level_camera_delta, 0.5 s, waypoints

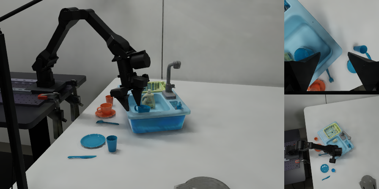R -39 462 1042, 19 96 -22, -53 -9 -84, 76. Camera 590, 0 37 93, 100 0 0

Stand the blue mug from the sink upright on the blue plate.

R529505559502432501499
